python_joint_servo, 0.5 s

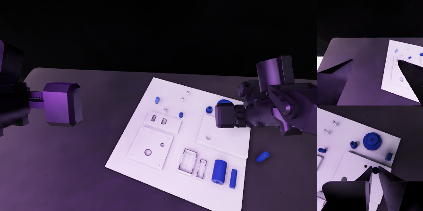R joints 8 106 79 -35 2 3, 443 -195 88, 46 3 -89, 7 -100 1, 11. L joints -1 70 75 -44 0 0, 354 245 279, 77 -2 -64, -2 -100 0, 86. Camera 153 27 540, 58 4 -82, 6 -100 0
right.servo_j([0.137, 1.843, 1.370, -0.619, 0.034, 0.060])
right.gripper.move(0.011)
left.servo_j([-0.010, 1.220, 1.305, -0.775, 0.005, 0.005])
left.gripper.move(0.086)

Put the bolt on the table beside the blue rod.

right.servo_j([-0.082, 1.818, 1.131, -0.406, 0.002, 0.004])
right.gripper.move(0.008)
